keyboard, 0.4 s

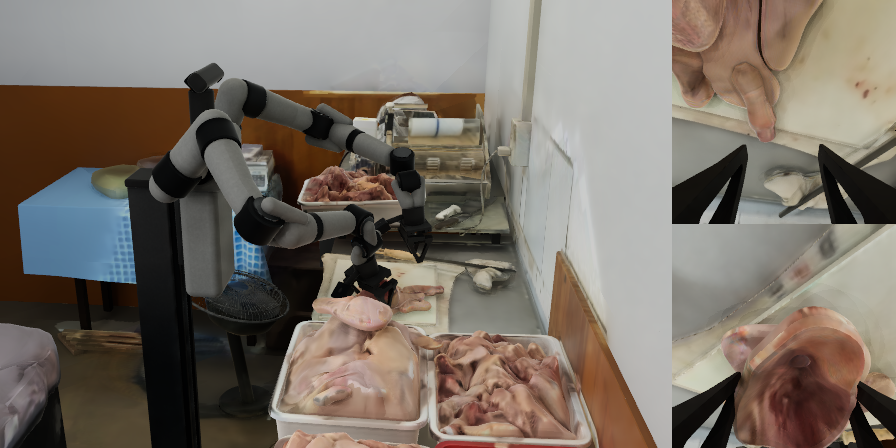R 96 820 1704, 24 94 25, -69 -1 72, 80. L 207 750 1827, 11 99 3, -18 -1 98, 57. Camera 861, 0 34 94, 100 0 0

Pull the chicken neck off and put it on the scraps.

R> x41 L> d25 f63 s16 q3 j1
